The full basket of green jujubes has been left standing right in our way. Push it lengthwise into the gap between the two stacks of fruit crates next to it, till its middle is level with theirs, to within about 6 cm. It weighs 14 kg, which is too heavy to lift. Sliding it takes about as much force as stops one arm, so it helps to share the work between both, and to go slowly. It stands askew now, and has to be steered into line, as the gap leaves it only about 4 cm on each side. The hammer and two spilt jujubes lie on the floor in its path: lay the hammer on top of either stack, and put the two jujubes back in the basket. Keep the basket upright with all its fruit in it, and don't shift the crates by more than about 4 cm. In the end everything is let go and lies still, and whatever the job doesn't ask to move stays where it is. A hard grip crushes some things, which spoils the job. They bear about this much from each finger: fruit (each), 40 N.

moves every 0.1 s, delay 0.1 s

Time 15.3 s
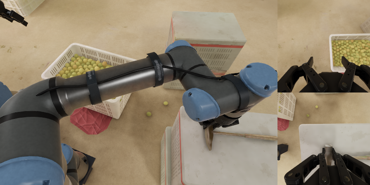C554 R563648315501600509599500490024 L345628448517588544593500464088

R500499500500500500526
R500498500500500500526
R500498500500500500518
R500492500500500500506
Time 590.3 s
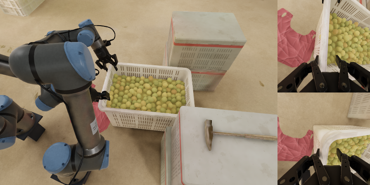C554 R456701431539588472592460500056 L451701377538587532591459500056

R504501498 L501502498
R504502497 L502501499
R504501497 L502500499
R504499498 L503499500
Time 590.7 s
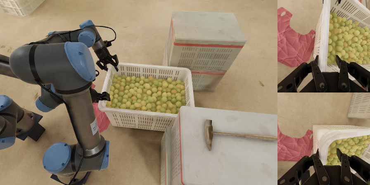C554 R457702431539588472592460500056 L451702377539586532591459500056

R504498499 L503497499
R505497499 L503497500
R506497499 L502497499
R506496499 L503497500
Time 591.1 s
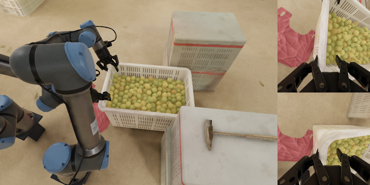C554 R457702431538588472592460500056 L452701376538587532591459500056

R507496499 L503496500
R507496499 L503496500
R507495499 L504495500
R507495499 L504495500
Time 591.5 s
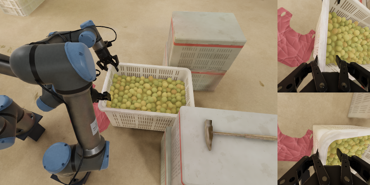C554 R457702430538588472592461500056 L452701376538587532592460500057

R508494499 L504494500
R508494499 L504494500
R508494499 L504494500
R508493499 L505494500
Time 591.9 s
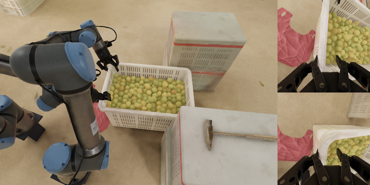C554 R457702430538588472592461500056 L452701376537587532592461500057

R508493499 L505493500
R509493499 L505493500
R508493499 L505493499
R508493499 L505493499
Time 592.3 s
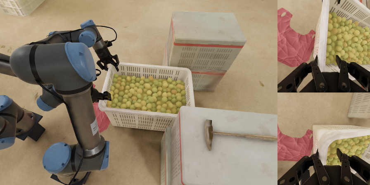C554 R458702431538588472592461500056 L452701377537587532592461500057

R508494498 L505494499
R508494499 L505494500
R508495499 L504495500
R508495499 L505495499
R508495499 L505495499
R508495499 L505495499
R508495498 L505495499
R509495498 L505495499
R509495498 L505495499
R509495498 L505495499
R509495498 L505495499
R509496498 L506496499
R509496498 L506496499
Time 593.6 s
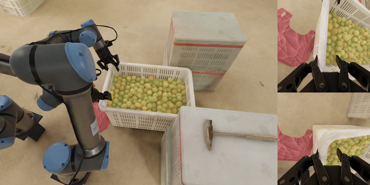C554 R458701430538588472592461500057 L453700376537587532592461500057

R509495498 L506495499
R500500500500500500500 L500500500500500500500
R500500500 L500500500
L499499500
